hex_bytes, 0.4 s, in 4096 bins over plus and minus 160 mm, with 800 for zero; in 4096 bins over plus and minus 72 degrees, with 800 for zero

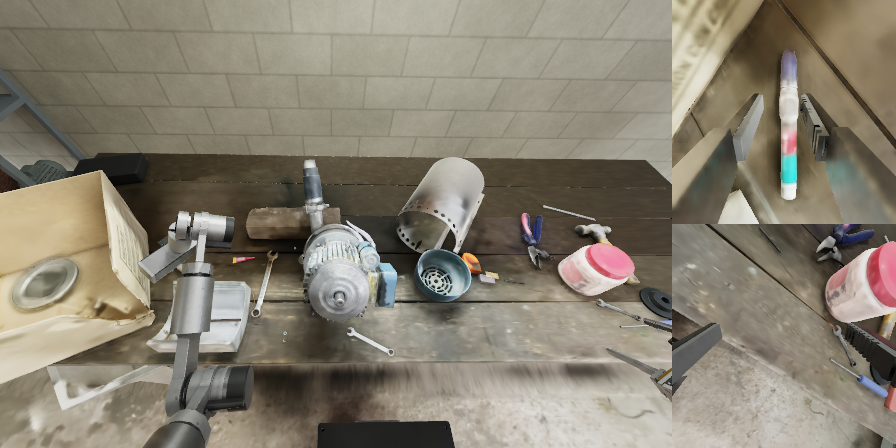R 614 547 119, 0 82 57, 79 -36 50, 92. L -431 658 334, -49 85 17, 54 15 83, 28. Camera 701, 2 81 59, 100 -2 0

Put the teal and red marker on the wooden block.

8008008008008008000007E2806847800800800B24
